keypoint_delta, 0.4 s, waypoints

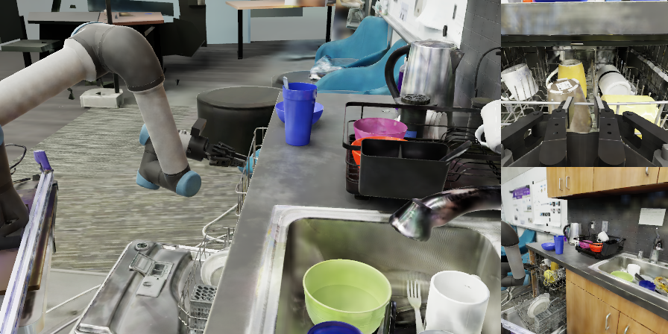R -32 564 1354, 96 26 -12, -12 1 -99, 26. Camera 1146, 0 40 92, 100 0 0

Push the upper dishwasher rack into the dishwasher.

R601503484500500499500500499
